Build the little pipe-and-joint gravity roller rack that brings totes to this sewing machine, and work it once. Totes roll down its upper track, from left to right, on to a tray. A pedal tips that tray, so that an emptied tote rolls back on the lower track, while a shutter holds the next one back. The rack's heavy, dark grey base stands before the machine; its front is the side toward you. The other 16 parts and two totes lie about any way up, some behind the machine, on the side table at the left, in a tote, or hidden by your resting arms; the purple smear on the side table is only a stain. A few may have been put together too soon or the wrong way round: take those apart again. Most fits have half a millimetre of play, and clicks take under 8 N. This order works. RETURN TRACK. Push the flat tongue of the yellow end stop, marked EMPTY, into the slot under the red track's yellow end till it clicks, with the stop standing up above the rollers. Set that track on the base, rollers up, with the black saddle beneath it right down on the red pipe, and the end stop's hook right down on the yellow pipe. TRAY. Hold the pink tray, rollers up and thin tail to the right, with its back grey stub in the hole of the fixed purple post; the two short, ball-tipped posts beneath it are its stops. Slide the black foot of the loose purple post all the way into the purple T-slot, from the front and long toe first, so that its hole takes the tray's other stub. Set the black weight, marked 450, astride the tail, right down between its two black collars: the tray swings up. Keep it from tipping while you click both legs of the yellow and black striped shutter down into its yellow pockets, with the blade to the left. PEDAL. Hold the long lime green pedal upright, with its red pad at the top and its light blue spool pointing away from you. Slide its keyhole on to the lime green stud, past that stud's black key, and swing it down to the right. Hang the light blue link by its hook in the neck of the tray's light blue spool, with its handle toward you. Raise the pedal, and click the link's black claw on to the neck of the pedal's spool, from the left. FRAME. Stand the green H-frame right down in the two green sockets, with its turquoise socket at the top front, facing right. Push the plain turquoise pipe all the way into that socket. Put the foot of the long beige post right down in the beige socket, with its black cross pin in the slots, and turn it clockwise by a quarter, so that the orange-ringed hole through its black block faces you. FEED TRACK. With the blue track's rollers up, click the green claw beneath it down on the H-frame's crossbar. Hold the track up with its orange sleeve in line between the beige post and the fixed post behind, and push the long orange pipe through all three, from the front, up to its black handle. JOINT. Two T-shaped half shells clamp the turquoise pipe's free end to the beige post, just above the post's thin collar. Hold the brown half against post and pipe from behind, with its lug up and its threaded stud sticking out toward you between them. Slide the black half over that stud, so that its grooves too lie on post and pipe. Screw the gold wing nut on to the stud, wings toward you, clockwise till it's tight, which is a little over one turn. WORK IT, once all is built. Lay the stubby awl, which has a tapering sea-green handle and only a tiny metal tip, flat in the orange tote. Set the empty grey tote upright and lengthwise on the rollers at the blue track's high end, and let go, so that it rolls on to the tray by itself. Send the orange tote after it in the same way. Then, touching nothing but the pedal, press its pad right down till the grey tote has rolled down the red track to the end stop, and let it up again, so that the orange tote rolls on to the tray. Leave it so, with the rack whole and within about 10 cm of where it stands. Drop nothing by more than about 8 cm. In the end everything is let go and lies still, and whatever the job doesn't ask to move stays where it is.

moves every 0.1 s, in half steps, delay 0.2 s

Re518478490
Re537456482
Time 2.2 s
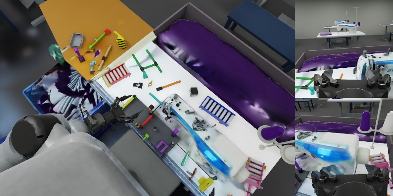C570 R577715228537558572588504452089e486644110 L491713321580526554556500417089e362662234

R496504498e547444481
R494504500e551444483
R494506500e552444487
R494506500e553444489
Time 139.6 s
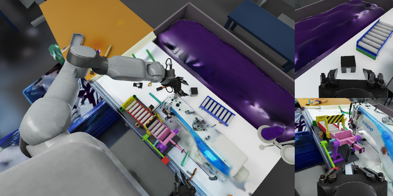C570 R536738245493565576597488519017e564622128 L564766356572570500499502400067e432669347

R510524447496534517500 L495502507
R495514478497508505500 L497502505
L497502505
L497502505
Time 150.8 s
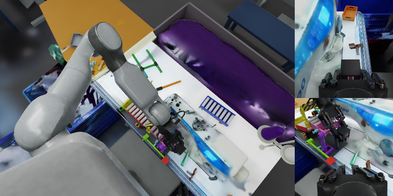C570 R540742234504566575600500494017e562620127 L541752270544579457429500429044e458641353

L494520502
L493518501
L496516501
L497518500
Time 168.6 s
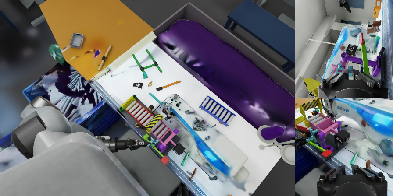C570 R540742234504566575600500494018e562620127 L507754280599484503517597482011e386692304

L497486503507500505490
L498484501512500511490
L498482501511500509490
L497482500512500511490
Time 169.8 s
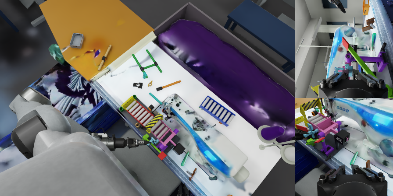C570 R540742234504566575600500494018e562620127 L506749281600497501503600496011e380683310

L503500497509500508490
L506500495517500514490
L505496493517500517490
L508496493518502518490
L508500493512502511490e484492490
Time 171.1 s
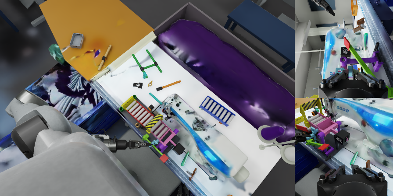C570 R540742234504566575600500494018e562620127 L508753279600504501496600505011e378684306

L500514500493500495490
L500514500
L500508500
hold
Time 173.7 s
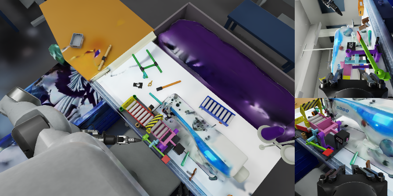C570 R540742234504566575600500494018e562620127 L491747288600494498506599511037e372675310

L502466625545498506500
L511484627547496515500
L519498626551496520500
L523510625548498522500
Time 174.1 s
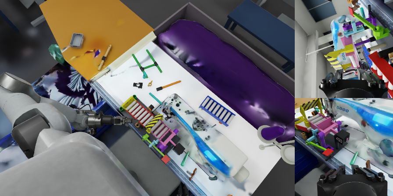C570 R540742234504566575600500494018e562620127 L491742314600500497501591541037e370664318

L524520624545498525500
L524530627542496527500e505492512
L521534626539496527500e507502505
L518532629535496528500
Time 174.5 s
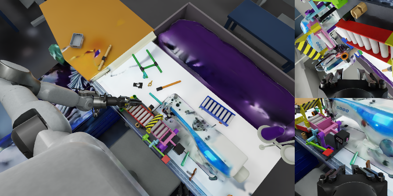C570 R540742234504566575600500494018e562620127 L495746339598520502485571569037e372658325

L517534628532496531500
L515528632533496532500
L511528633533496535500
L504526631533494538500
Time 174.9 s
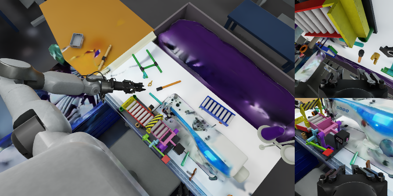C570 R540742234504566575600500494018e562620127 L498754365591541511469546583037e375659328

L499524628534494540500
L490528614529492543500
L482530605526488546500
L493514556516492525500
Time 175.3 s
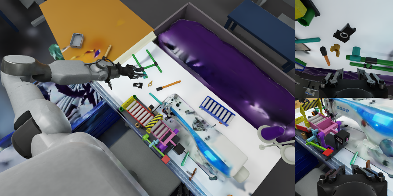C570 R540742234504566575600500494018e562620127 L497761391573562527455514588037e380661331

L503500513504498505500
L499504496
hold
hold
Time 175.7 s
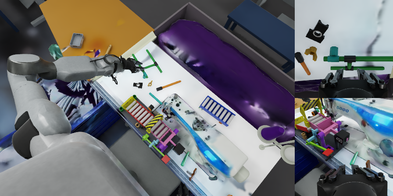C570 R540742234504566575600500494018e562620127 L496763399565568534452503587037e384663333

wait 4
L510512505
L519522510
L523528512
L523528515
L521526516
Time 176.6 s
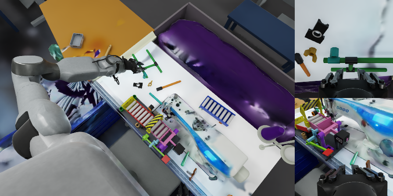C570 R540742234504566575600500494018e562620127 L499766400565568534452503588037e387667333

L520524514
L513520512
L511516509
L508510506
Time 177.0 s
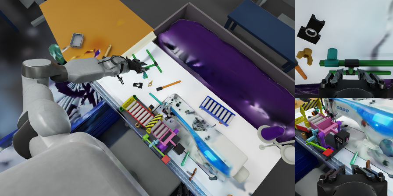C570 R540742234504566575600500494018e562620127 L504771402565568534452503588037e392672333

L505506503
hold
hold
hold
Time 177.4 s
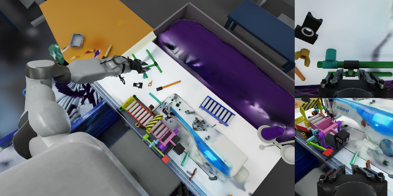C570 R540742234504566575600500494018e562620127 L505772403565568534451503587037e394673333

hold
L500500500502500499463
L500500500502500499463
L499502498500500500475
L499502498500500500487
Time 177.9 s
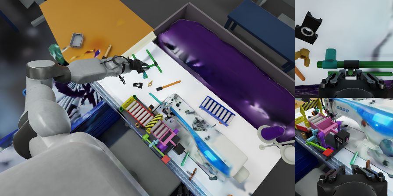C570 R540742234504566575600500494018e562620127 L505772403566567534452503588013e394673333

L500502500500500500487
L500502500500500500487
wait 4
L499482498
L499464498
L496434480491496487490
L496410461484494472490
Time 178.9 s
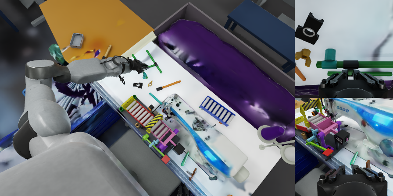C570 R540742234504566575600500494018e562620127 L504770402565568534452503588014e391671333

L482420433475492461490
L474430417468488454490
L453452414464486455490
L444460419464484455490
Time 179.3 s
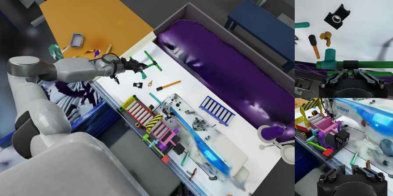C570 R540742234504566575600500494018e562620127 L500754391579554528449533580014e380662331

L442460423462486456490
L444458419461488457490
L455442417459490459490
L467430410458494460490
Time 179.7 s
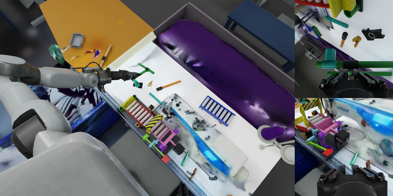C570 R540742234504566575600500494018e562620127 L489746374591532525459569559014e371652327

L476418407456498461490
L476418405453498461490e487454500
L470436413454496465490e488470495
L464456421456494470490
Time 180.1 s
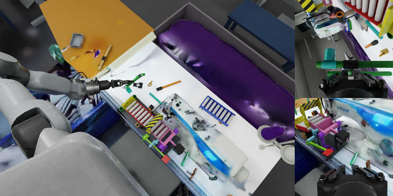C570 R540742234504566575600500494018e562620127 L481729353597509522485595526014e367643326

L462484440464492476490
L466504451469492479490
L478508474482494489490
L493504495
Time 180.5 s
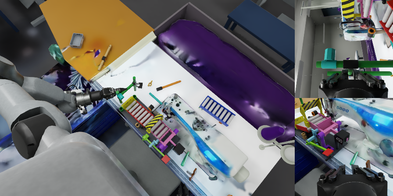C570 R540742234504566575600500494018e562620127 L475726342597499526501600502014e365642324

L501494504
L501494504
L503494503
L503496503
L503496503
L501496502
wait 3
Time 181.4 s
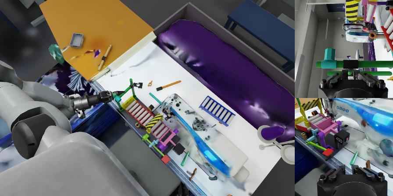C570 R540742234504566575600500494018e562620127 L473727341596499527501600500014e364644322

hold
L501506502498502501490
L500512503
L498514504
L498516501
L499518498
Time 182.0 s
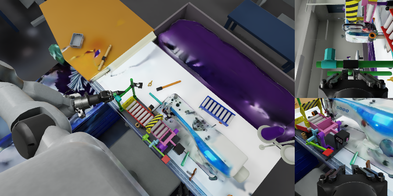C570 R540742234504566575600500494018e562620127 L474728342597499526501600500014e364645322

L497518497
L497518497
L499518498
L499518498
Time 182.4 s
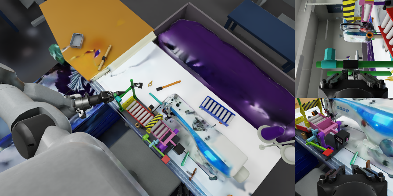C570 R540742234504566575600500494018e562620127 L474730342597499526501600500014e364648320

L499518498
L497518497
L497518497
L497512497
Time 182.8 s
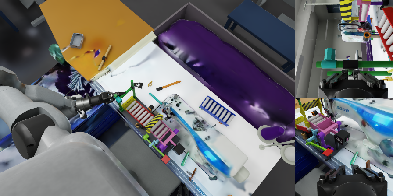C570 R540742234504566575600500494018e562620127 L474733342597499526501600500014e364650319

L499506498
L499504498
L499504498
L499504498
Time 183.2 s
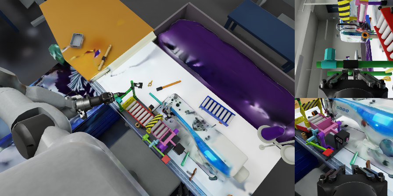C570 R540742234504566575600500494018e562620127 L474734342597499526501600500014e364651318

L499506498
L499504498
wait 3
L499508498
L500512497
L500512500
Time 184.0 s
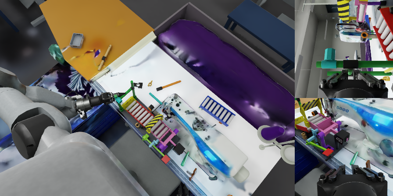C570 R540742234504566575600500494018e562620127 L474735341597499526501600499014e364652318

L498510501
L498512501
L500510500
L500512500
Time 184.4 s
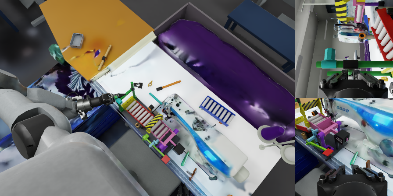C570 R540742234504566575600500494018e562620127 L474737341597499526501600499014e364654316

L499516498
L499514498
L499512498
L499514498
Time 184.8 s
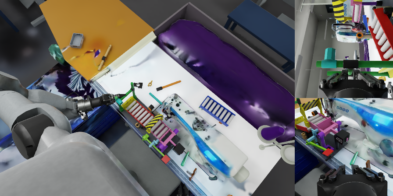C570 R540742234504566575600500494018e562620127 L474739341597499526501600499014e364656315

L500512500
L500512500
L499514498
L499512498
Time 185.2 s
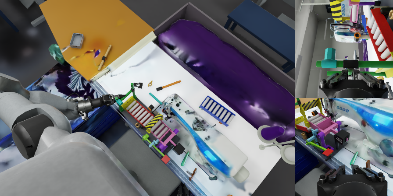C570 R540742234504566575600500494018e562620127 L474741341597499526501600499014e364659314

L499514498
L499516498
L499512498
L499506498
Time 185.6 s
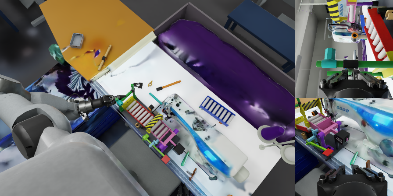C570 R540742234504566575600500494018e562620127 L474744341597499526501600499014e364661313

L499504498
L499504498
L499504498
L499504498
L499504498
L499504498
L499504498
L499504498501500502516
L499504498501500502516
L500504500500500503513
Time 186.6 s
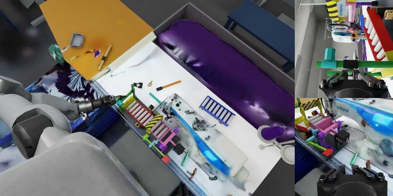C570 R540742234504566575600500494018e562620127 L474744341597499526501600500015e364661313

hold
L500496503
L500496503
hold
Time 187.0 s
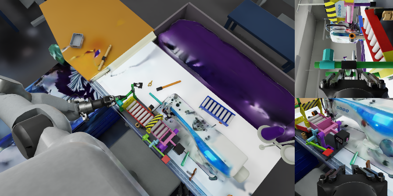C570 R540742234504566575600500494018e562620127 L473745341597500526500600499028e364661313

hold
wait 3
L489498496499500498510
L478498493499500496510
L459504498497498500507
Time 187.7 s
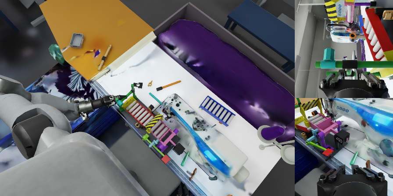C570 R540742234504566575600500494018e562620127 L472744341597499526501600499033e364660313

L447510506494496502500
L487514553482496507500
L532518599475494511500
L560504620472500513500
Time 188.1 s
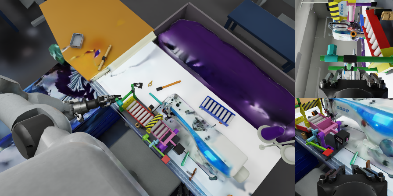C570 R540742234504566575600500494018e562620127 L467748347596506529497599489037e365657316

L565506610463510518500
L569510596461518525500
L571518586459522529500e529510531
L573524558459522532500e536534524
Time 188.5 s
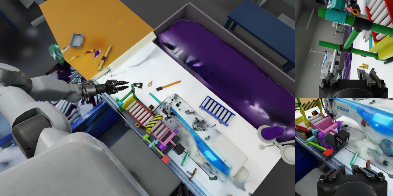C570 R540742234504566575600500494018e562620127 L479752365595526519482592465037e369656322

L573526543462520533500
L576526506459522532500
L576526487458520534500
L578514462454520529500
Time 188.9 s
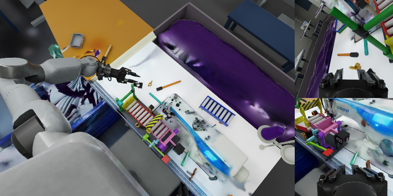C570 R540742234504566575600500494018e562620127 L492759371585552491453568444037e379662329

L579506448450518527500
L570508437447514524500
L564510430447510521500
L539542441444504521500
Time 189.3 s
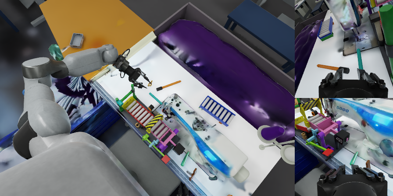C570 R540742234504566575600500494018e562620127 L507761359570558459433532433037e399674334

L523566454444500521500
L503554485469496516500
L498522507492494507500
L496502511
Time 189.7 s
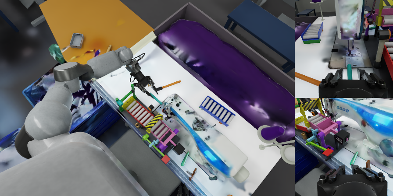C570 R540742234504566575600500494018e562620127 L513769347561549438429499429037e418683335

hold
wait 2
L511508491
L518514482
L525520471
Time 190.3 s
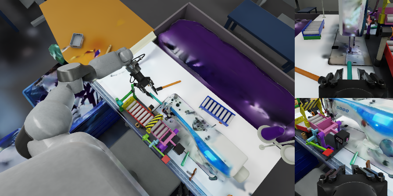C570 R540742234504566575600500494018e562620127 L514770348562549439431499428037e421684334

L524524466
L521522469
L516520473
L513518478
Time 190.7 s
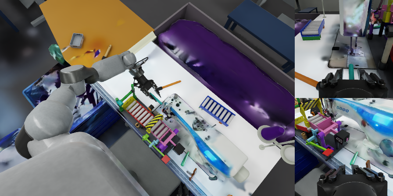C570 R540742234504566575600500494018e562620127 L519774343562549439431499428037e423686333

L513514481
L507512486e507496505
L502508490e505494506
L496506495
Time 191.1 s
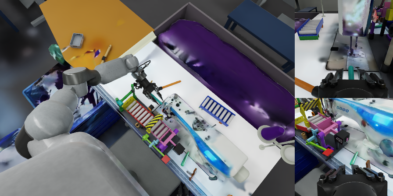C570 R540742234504566575600500494018e562620127 L521776340562549439431498428037e425687333

hold
hold
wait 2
L500500500500500500462
L500500500500500500462
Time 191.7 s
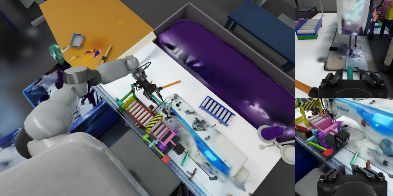C570 R540742234504566575600500494018e562620127 L521776339562549439430498428037e425687333

L500500500500500500475
L500500500500500500488
L500500500500500500488
L500500500500500500488
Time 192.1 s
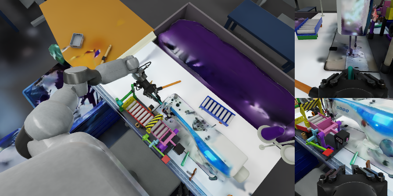C570 R540742234504566575600500494018e562620127 L521776339562549439430498428013e424686333

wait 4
L500484500
L500470500
L506436500497502503490
L510408499493504504490
L510384502497506505490
L504376499498508510490
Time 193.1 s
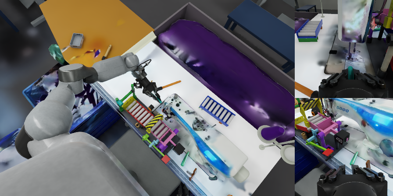C570 R540742234504566575600500494018e562620127 L520765340560550437430494429013e419682336

L485378476503514510490
L469388458508516509490
L453408433508514506490
L450422417507510502490e415434505
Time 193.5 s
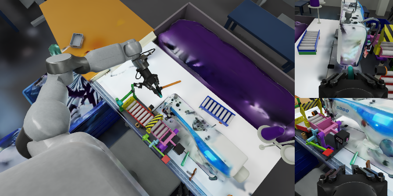C570 R540742234504566575600500494018e562620127 L516743338551556434427488433013e408671340

L441446400503502495490e399430489
L435464393501496489490
L420486392497494484490
L417496400496494483490
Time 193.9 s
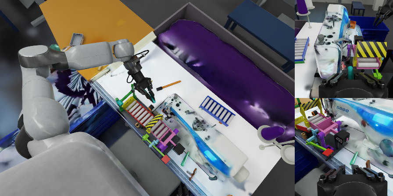C570 R540742234504566575600500494018e562620127 L505731322553557437427493432013e390657339

L415516420497496490490
L423524432496498493490
L455518460
L483508480
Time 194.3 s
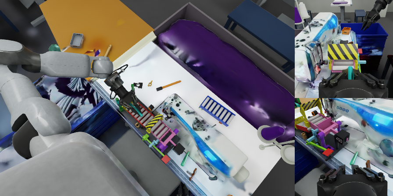C570 R540742234504566575600500494018e562620127 L488734306562550439430500429013e376642335

L502496496
L503496497
L503498497
L502498499
hold
L497500503
L491502508
L491504508
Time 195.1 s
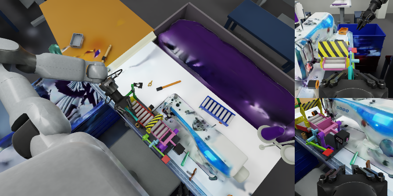C570 R540742234504566575600500494018e562620127 L487734304562549439429500429013e374639335

L491504511
L488502510
L488502510
L489504509
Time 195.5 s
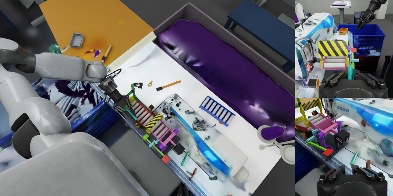C570 R540742234504566575600500494018e562620127 L486734306562549439429500429013e374639335

L488504510
L491504511
L489504512
L486502512
